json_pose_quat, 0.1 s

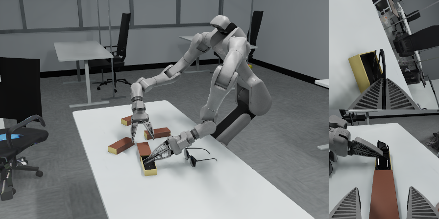R 525 92 83, 12 78 -61, 99 -15 -1, 106. L 536 272 56, 91 -9 -41, 35 -39 85, 4. Camera 983 1685 861, -32 -88 -34, -94 35 0
{"right": {"position": [0.525, 0.092, 0.083], "rotation": [0.289, -0.683, -0.583, -0.332], "gripper": 0.106}, "left": {"position": [0.536, 0.272, 0.056], "rotation": [0.330, 0.713, 0.445, 0.429], "gripper": 0.004}}

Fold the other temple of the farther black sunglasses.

{"right": {"gripper": 0.108}, "left": {"position": [0.534, 0.267, 0.056], "rotation": [0.330, 0.714, 0.446, 0.428], "gripper": 0.000}}
